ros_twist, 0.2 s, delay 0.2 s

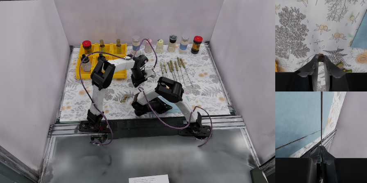R 139 -155 46, 53 -73 -43, 27 -34 90, 1. L 298 65 56, 8 -23 -97, -97 -25 -2, 10. Camera -593 17 1155, 61 3 -79, 4 -100 0

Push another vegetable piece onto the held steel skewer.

right_twist: {linear: {x: 0.000, y: 0.000, z: 0.000}, angular: {x: 0.00, y: 0.00, z: 0.00}}
right_gripper: {position: 0.000}
left_twist: {linear: {x: 0.033, y: -0.092, z: 0.004}, angular: {x: 0.05, y: 0.03, z: -1.65}}
left_gripper: {position: 0.008}
